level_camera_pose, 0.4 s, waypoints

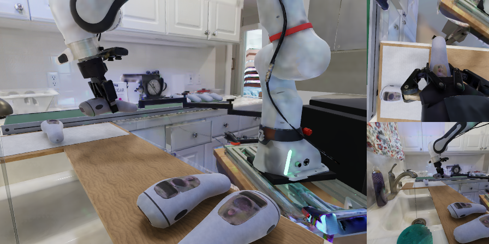R -239 117 703, 25 95 20, 65 -1 -76, 62. Camera 237, 0 22 97, 100 0 0
R440529426525595520565499424062

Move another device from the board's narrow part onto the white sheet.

R434528438534594504514499401022
